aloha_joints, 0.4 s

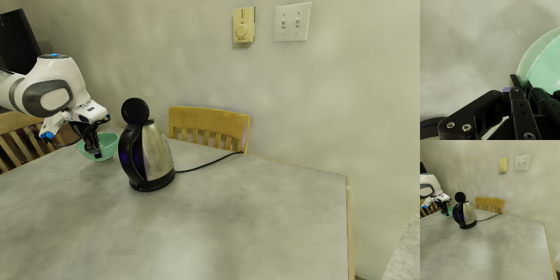R joints 19 33 -1 -109 14 153 45, 637 225 88, 15 17 -97, 63 74 22, 7. Camera 278 -465 443, 77 46 -45, 48 -87 -7
[0.332, 0.571, -0.012, -1.910, 0.243, 2.669, 0.784, 0.07]

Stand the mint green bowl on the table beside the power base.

[0.339, 0.685, -0.022, -1.804, 0.237, 2.662, 0.799, 0.00]
